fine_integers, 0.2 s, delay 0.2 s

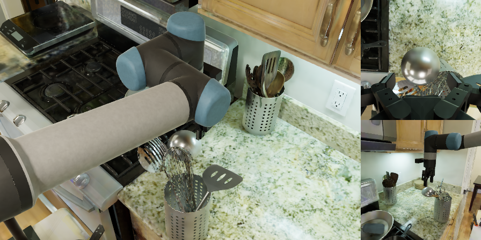R 529 107 289, 0 0 -100, 9 -100 0, 85. Camera 60 -330 943, 51 50 -70, 69 -72 0
52869,10659,28946,31375,1434,-62,8487

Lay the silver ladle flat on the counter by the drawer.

52837,10723,26311,31360,1861,-79,8500
